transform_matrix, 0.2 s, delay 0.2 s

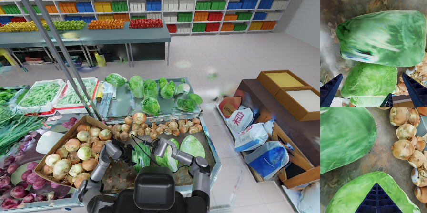R 491 10 200, 46 28 -84, 87 -32 37, 0. L 391 171 212, 22 -33 -92, 96 23 14, 103. Camera -65 -49 1292, 69 2 -72, 2 -100 0
right matrix: 0.172 0.872 0.458 0.491 0.904 -0.324 0.278 0.010 0.391 0.366 -0.844 0.200; gripper: 0.000
left matrix: -0.166 0.962 0.218 0.391 0.915 0.232 -0.330 0.171 -0.368 0.145 -0.918 0.212; gripper: 0.103

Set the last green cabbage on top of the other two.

right matrix: 0.105 0.883 0.458 0.491 0.924 -0.257 0.284 0.023 0.369 0.393 -0.843 0.196
left matrix: -0.165 0.962 0.217 0.391 0.915 0.231 -0.330 0.171 -0.368 0.144 -0.919 0.212
